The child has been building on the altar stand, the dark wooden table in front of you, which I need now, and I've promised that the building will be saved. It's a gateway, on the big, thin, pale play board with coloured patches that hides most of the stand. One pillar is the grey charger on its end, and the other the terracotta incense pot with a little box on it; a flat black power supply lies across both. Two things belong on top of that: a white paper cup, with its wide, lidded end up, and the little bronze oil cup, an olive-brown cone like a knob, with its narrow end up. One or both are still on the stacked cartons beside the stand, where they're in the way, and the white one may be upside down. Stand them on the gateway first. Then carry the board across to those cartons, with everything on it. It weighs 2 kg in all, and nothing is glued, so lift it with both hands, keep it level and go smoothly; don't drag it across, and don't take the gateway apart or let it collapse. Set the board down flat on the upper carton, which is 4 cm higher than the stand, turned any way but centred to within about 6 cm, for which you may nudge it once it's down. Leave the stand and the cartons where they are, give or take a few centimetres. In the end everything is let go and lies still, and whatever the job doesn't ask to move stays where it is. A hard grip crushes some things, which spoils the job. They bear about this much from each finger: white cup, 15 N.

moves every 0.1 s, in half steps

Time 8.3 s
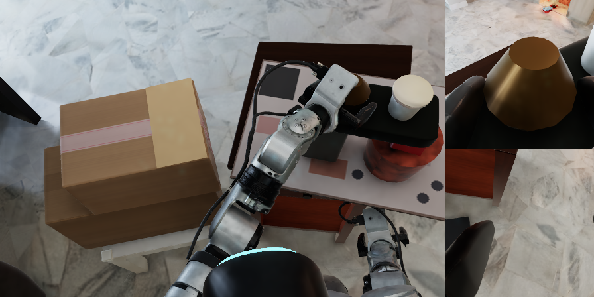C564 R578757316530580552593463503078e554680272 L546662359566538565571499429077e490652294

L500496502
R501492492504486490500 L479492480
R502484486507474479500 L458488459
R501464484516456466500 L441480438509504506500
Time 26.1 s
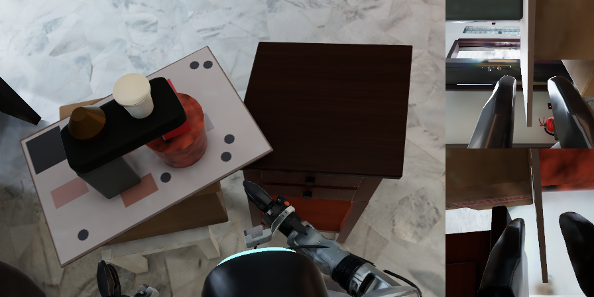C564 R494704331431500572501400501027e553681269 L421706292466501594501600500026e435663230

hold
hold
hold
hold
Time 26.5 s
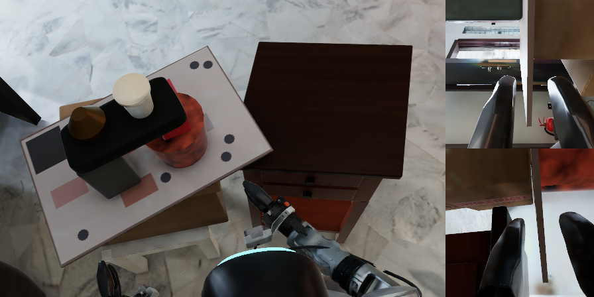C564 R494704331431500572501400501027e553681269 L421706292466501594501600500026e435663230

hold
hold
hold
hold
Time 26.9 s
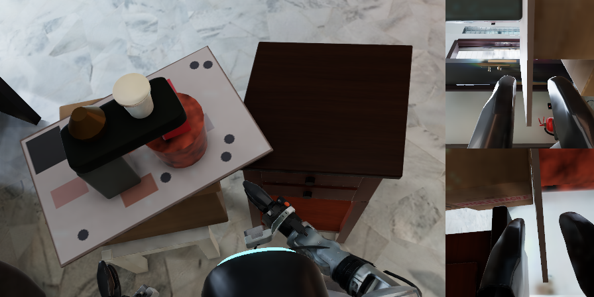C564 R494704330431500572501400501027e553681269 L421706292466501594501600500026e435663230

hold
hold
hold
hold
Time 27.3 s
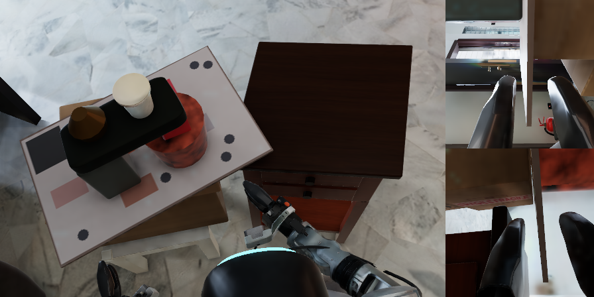C564 R494704331431500572501400501027e553681269 L421706292466501594501600500026e435663230

done
